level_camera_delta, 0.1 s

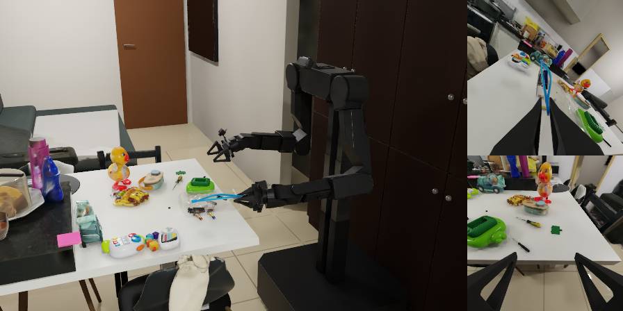R -101 738 2010, -87 37 -31, -34 -1 94, 99. L 11 724 1512, -98 0 -17, -14 -60 79, 12. Camera 820, 0 34 94, 100 0 0

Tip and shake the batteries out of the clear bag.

L506494456481497495488
